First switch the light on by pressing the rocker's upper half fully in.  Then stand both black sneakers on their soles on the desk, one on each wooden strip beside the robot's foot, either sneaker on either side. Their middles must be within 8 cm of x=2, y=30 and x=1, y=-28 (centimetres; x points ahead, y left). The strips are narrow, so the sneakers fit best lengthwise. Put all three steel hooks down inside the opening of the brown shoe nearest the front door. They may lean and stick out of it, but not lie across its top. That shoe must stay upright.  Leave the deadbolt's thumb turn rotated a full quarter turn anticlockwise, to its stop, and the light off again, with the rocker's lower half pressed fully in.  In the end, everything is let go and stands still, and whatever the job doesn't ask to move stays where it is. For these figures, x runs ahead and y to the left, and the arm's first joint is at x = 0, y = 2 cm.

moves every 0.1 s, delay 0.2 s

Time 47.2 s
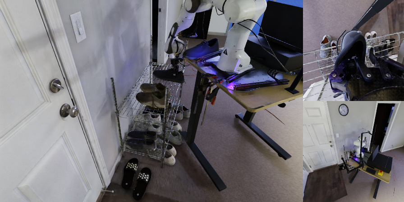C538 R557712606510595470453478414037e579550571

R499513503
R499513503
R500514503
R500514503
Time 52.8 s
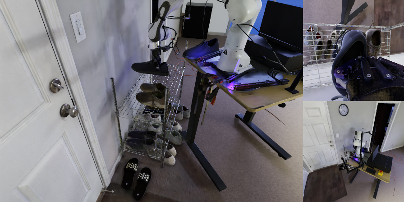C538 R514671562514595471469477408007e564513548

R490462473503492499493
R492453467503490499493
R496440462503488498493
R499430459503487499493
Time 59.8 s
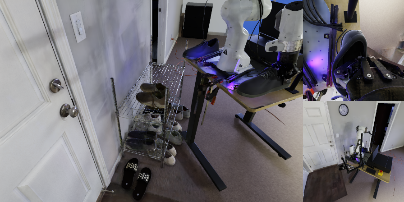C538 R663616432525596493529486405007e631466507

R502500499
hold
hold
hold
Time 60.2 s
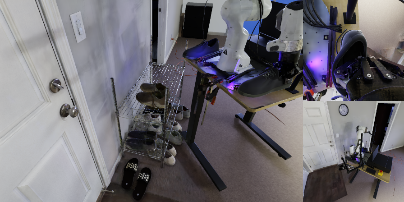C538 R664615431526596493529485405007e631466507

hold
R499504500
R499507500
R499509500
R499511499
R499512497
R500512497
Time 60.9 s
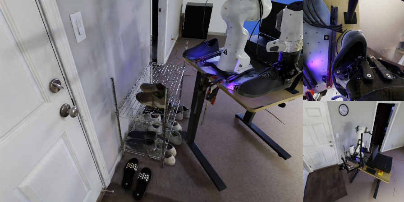C538 R664616432525597494529486405007e631466506

R501512497
R501513498
R500512498
R500512498
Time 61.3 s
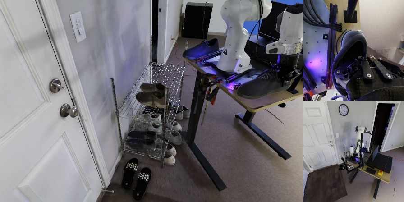C538 R663619432525597494529486405007e632466501

R499513498
R499512498
R499512498
R499513498
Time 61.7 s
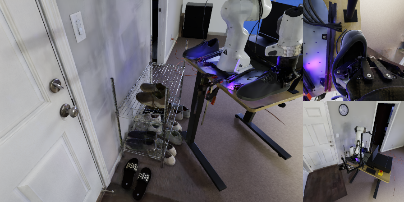C538 R664621432525597494529486405007e632466497

R498512498
R498513498
R497513498
R497512499
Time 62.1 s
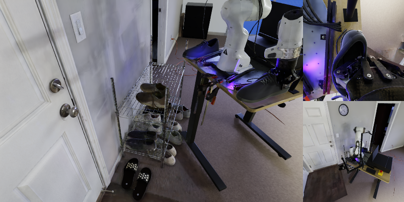C538 R664623432526596494529486405007e633467492

R497513499
R496513499
R496513499
R496513499
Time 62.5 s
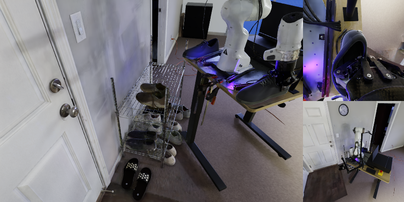C538 R664626431526596494529486405007e634468487

R496514499
R496513499
R495513499
R495514499
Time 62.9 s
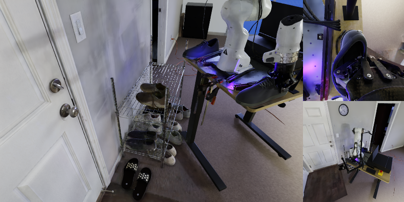C538 R665628431527596494529486405007e635469483

R494513499
R494514500
R500500500500500500493
hold
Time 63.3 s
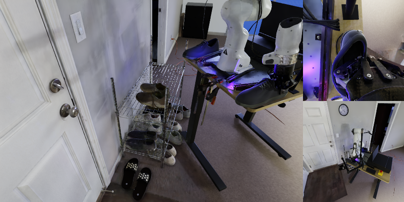C538 R665630431527596493529485405007e635470479

R500499501
hold
hold
hold
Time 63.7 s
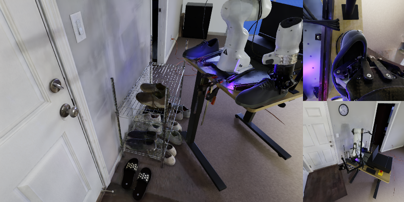C538 R665630431527596493529485405007e635470479

R500500501500500500516
R500500501500500500516
R500500501500500500516
R499500502500500500507
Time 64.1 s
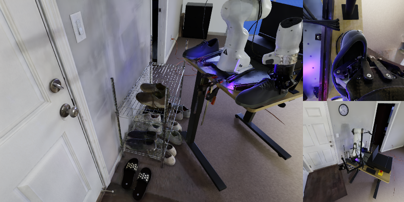C538 R665630431527596493529485405012e635470479

R498501504
R497501504
R497501504
R497501503
R497501503
R498500502
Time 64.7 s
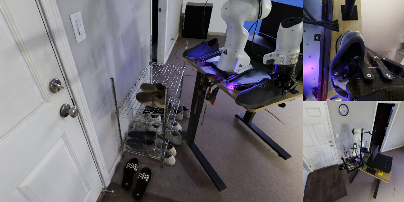C538 R666630431527596493529485406023e635470479

hold
R497492502
R494484502
R492470503
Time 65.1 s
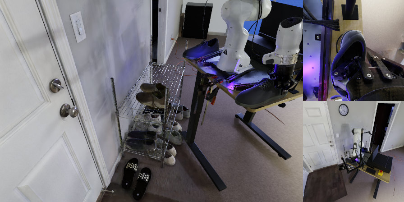C538 R665630431527596493529485405023e635469480

R490459504
R487445494503500501500
R484436484506500503500
R479430475510501505508e501501581
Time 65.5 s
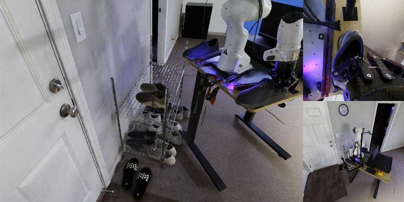C538 R664624431527596495529487405023e633467490

R474427468512502507508
R477446474508502506506
R485468482505502504500
R492488492503501503500
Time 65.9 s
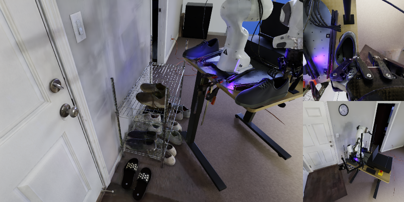C538 R661605425525597503531496405032e631466511

R495499497503500502500
R496500497502500502500
R496500496
R497500495
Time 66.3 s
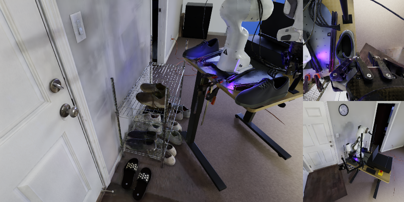C538 R659600423523597505529498404032e632467516

R499500495
R501500496
R502501498
hold
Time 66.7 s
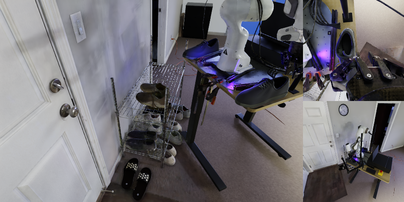C538 R658600422522597506529499404032e633467515

hold
hold
hold
hold
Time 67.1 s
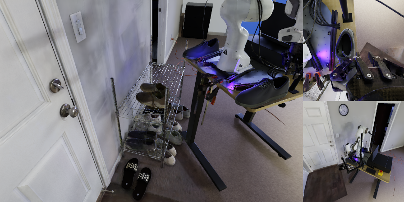C538 R658600422522597507529500404032e633467514

R499499497e500500499
R497499489500503498500e499499491
R493498477500507497500e498497480
R488499461499511494500e495496465
R480500445499516492500e490496449
R469504429498521489500e482497433
